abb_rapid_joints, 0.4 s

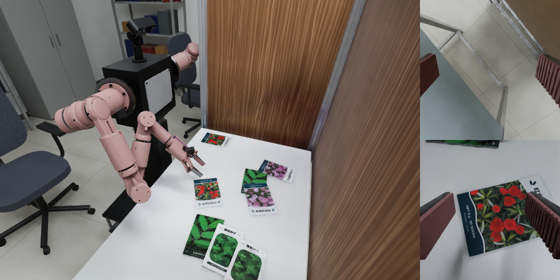R joints -67 85 50 -146 -8 121 42, 333 -196 109, 66 15 -73, 22 -98 0, 65. L joints -142 -36 87 -131 -94 135 -26, 358 502 325, 30 -2 -95, -66 -73 -19, 81. Camera 620 -878 775, -28 78 -56, 94 34 0
T_ROB_R: MoveAbsJ [-67.3,84.8,49.5,-145.8,-7.6,121.2,42.0], vmax, fine, tool0;
T_ROB_R: g_MoveTo 64.5;
T_ROB_L: MoveAbsJ [-141.9,-36.4,87.1,-130.5,-93.8,134.9,-26.0], vmax, fine, tool0;
T_ROB_L: g_MoveTo 81.4;

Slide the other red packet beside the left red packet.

T_ROB_R: MoveAbsJ [-69.9,71.9,45.5,-145.3,-3.7,113.0,55.0], vmax, fine, tool0;
T_ROB_R: g_MoveTo 63.5;
